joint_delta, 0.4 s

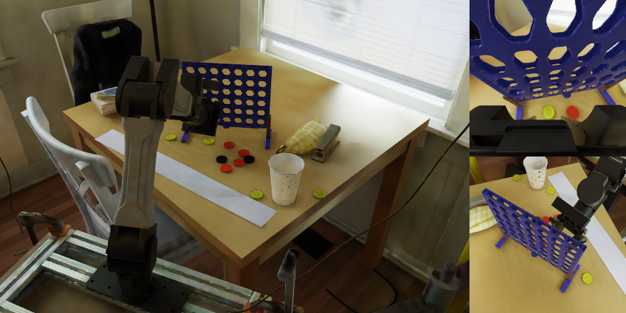R joints 12 125 79 11 6 5, 546 105 50, 81 7 -58, 7 -100 -1, 52. Camera -405 -364 726, 75 30 -59, 37 -93 0

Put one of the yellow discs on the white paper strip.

R500516501503501500501
